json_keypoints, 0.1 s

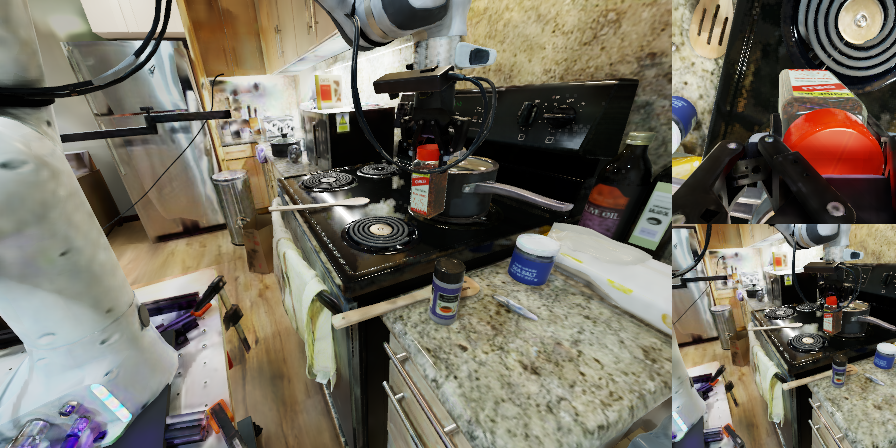R 601 11 207, 2 0 -100, -19 98 0, 58. Camera 197 -389 356, 37 81 -45, 89 -44 -7
{"arm": {"points": [599.1, 11.0, 327.3, 608.6, -27.5, 207.5, 593.8, 49.4, 207.2]}}

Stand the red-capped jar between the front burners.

{"arm": {"points": [603.6, 48.1, 334.3, 606.2, 28.9, 214.4, 599.5, 66.2, 214.3]}}
